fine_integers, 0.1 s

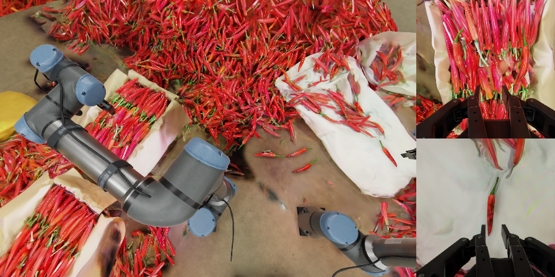R 341 -737 125, 5 3 -100, 48 -88 0, 29. L 433 685 353, 0 0 -100, 51 86 0, 38. Camera 90 238 1050, 31 3 -95, 4 -100 -2
34116,-73723,12503,-30273,-7769,-853,2900,43350,68454,35259,8331,30247,-25,3778

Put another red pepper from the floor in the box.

34120,-73750,12481,-30289,-7753,-863,2882,42986,60512,35774,8979,30073,-53,3763
